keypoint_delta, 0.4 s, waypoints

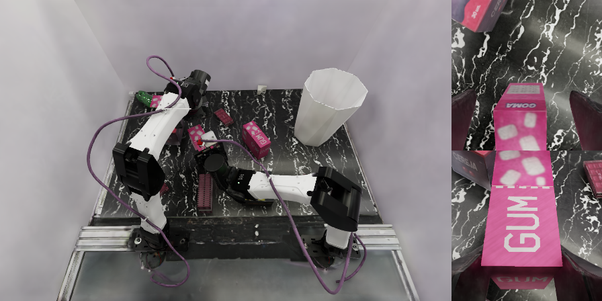R -88 676 401, -43 24 87, 89 -6 46, 54. L -149 640 522, -27 82 50, 89 3 45, 92. Camera 850, -2 86 51, 100 2 0

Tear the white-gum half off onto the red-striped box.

R499476493528478517456486481 L502500477500497506495499495
